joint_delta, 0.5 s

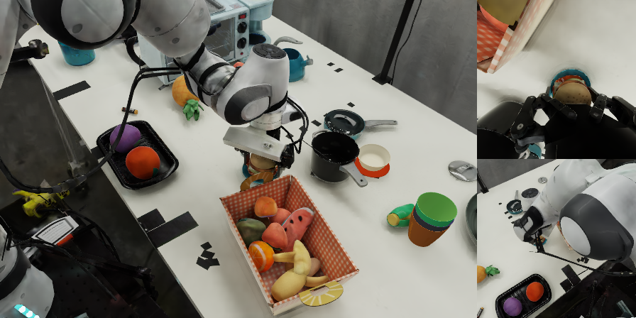R joints -9 37 1 -113 -1 151 -26, 600 -85 14, 0 0 -100, -32 95 0, 87. Camera 56 -538 770, 50 49 -71, 70 -71 0

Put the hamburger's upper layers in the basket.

R502500498501501500501460
